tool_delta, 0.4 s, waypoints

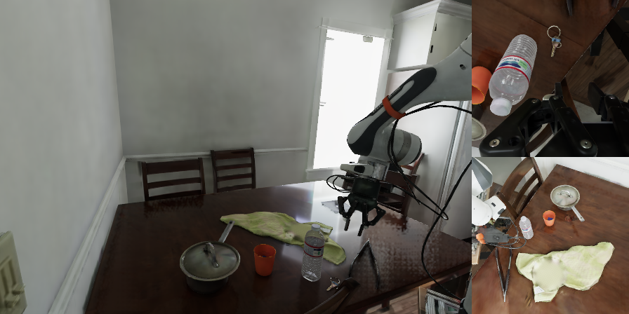R 382 372 657, -26 94 -21, 74 5 -67, 33. Camera 572, 1 22 98, 100 -3 0

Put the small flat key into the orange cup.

R529504595506494532499
